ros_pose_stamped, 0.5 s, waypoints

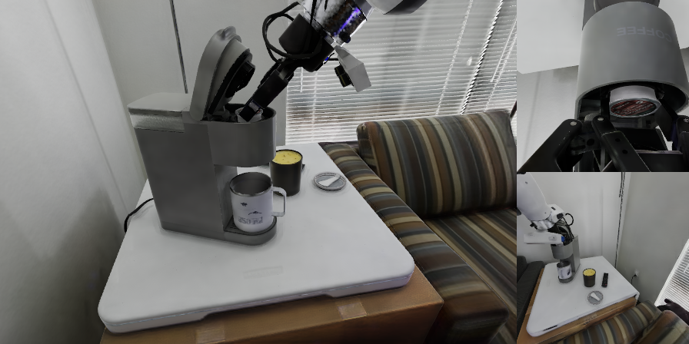R 687 177 285, 52 42 -75, -63 78 0, 49. Camera 325 479 434, 65 -57 -51, -67 -74 -4
pose: {position: {x: 0.6873, y: 0.1766, z: 0.2853}, orientation: {x: -0.311, y: 0.881, z: 0.120, w: 0.336}}
gripper: {position: 0.0489}

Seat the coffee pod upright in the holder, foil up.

pose: {position: {x: 0.6879, y: 0.1761, z: 0.2828}, orientation: {x: -0.309, y: 0.885, z: 0.114, w: 0.330}}
gripper: {position: 0.0092}
